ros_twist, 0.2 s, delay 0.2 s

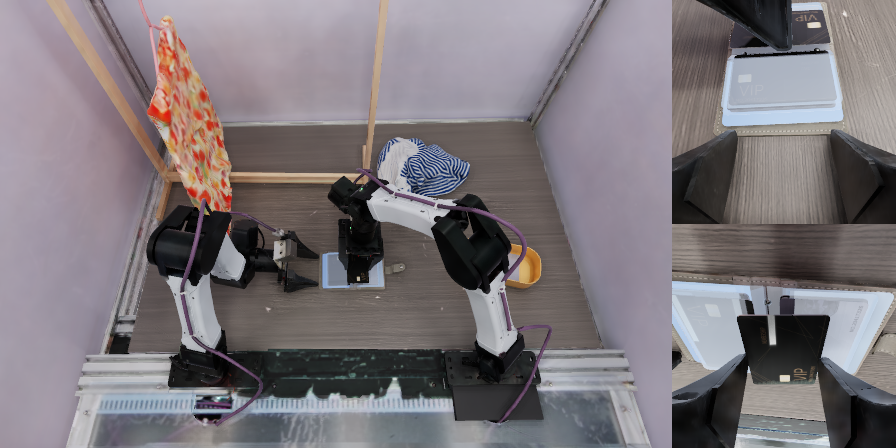R 251 -19 33, 0 8 -100, 1 -100 -8, 53. L 245 92 18, 1 -98 -18, -100 0 -2, 71. Camera -169 20 968, 50 1 -87, -1 -100 -2

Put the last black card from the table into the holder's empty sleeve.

right_twist: {linear: {x: 0.000, y: 0.000, z: 0.000}, angular: {x: 0.00, y: 0.00, z: 0.00}}
right_gripper: {position: 0.042}
left_twist: {linear: {x: 0.000, y: 0.000, z: 0.000}, angular: {x: 0.00, y: 0.00, z: 0.00}}
left_gripper: {position: 0.070}
